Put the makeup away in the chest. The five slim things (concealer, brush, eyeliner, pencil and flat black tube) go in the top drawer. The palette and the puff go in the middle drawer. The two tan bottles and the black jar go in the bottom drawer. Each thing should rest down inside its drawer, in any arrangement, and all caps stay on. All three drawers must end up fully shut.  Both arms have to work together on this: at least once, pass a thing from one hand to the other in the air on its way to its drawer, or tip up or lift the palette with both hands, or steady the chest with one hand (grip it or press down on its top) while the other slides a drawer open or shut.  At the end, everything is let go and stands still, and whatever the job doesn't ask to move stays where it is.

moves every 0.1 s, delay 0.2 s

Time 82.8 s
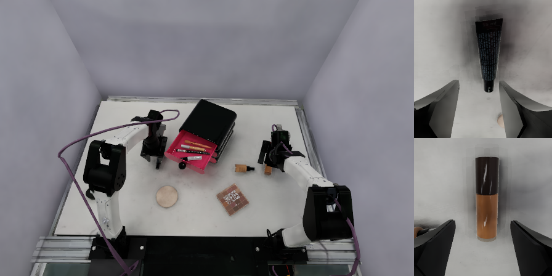C557 R579726367513581557597500476066 L446734371498599510600503492051

L508483512509501499500
L508483512508501499500
L507482511508501499500
L507482512508501499500
L506482512508501499500
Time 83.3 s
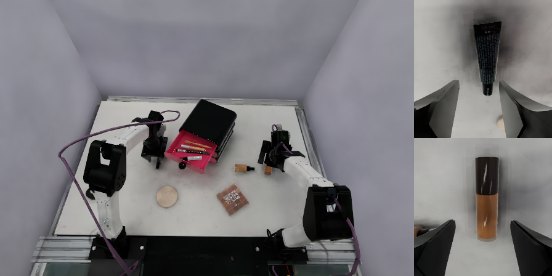C557 R579726367513581557597500476066 L446735371498599511600503492051

L504485510506501499500
L502491508504500499500
L501496506
L501498505
L500499504
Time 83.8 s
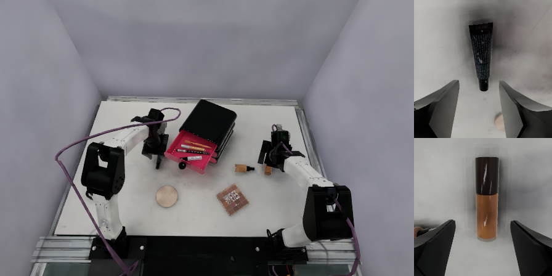C557 R579726367513581557597500476066 L448731373499599517600502491051

L500500503
L500502500
L499502500
L499503499
L499503499
